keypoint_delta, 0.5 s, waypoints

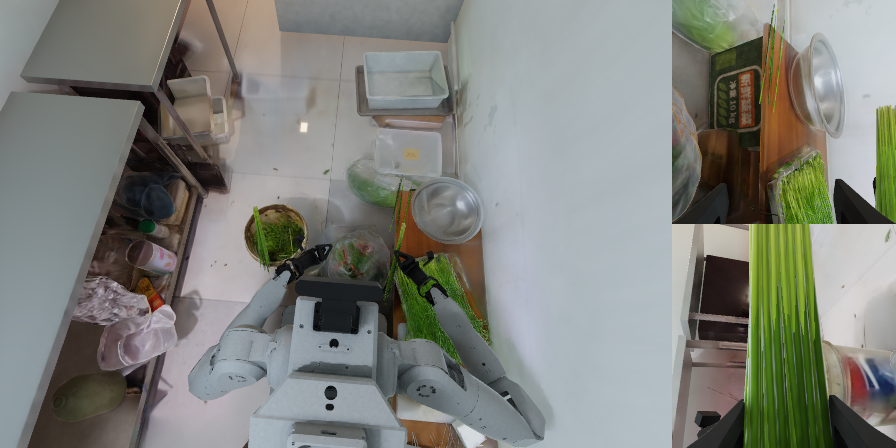R 263 1232 311, -57 24 79, 30 95 -7, 41. L -23 1256 343, 72 38 58, 50 -87 -4, 55. Camera 1490, 1 94 34, 100 -1 0

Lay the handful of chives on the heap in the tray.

R602506432496614457544568463 L412509508436597526391541509
